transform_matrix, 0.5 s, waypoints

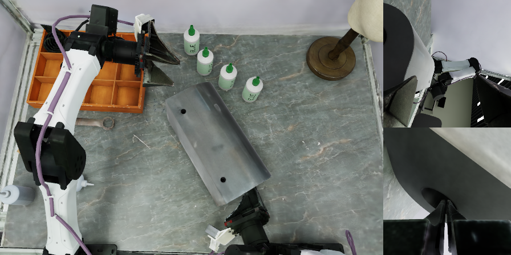R 178 -152 86, 87 22 -43, 28 49 83, 0. L 462 53 220, -4 -97 -22, 14 -22 97, 84. Camera 116 2 866, 29 0 -96, -1 -100 0
right matrix: -0.395 0.281 0.875 0.178 0.842 0.490 0.224 -0.152 -0.366 0.825 -0.430 0.086; gripper: 0.000
left matrix: 0.990 0.137 -0.044 0.462 -0.013 -0.222 -0.975 0.053 -0.143 0.965 -0.218 0.220; gripper: 0.084

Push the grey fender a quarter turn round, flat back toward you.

right matrix: -0.277 0.232 0.932 0.188 0.869 0.474 0.140 -0.161 -0.409 0.849 -0.333 0.116
left matrix: 0.990 0.134 -0.033 0.465 -0.001 -0.229 -0.973 0.055 -0.138 0.964 -0.227 0.220; gripper: 0.085
